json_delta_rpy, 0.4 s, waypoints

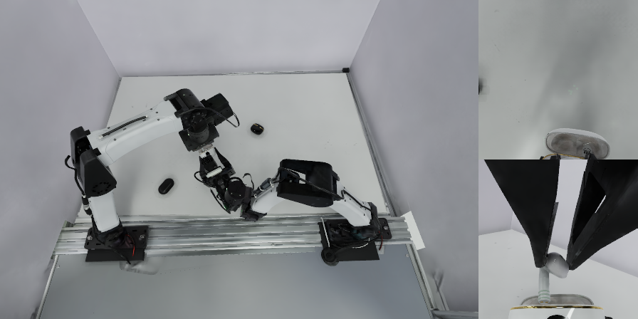R 227 87 156, 90 42 12, 39 -89 23, 54. L 256 109 199, 32 9 -94, 46 -89 7, 17. Camera -197 -12 876, 49 0 -87, -3 -100 -2

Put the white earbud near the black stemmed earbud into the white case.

{"right": {"position": {"x": 0.0, "y": 0.0, "z": -0.2}, "rotation": {"roll": -0.1, "pitch": 0.0, "yaw": 0.0}, "grip": 0.46}, "left": {"position": {"x": -7.7, "y": 4.3, "z": -15.2}, "rotation": {"roll": 1.1, "pitch": 1.0, "yaw": 0.5}, "grip": 0.10}}
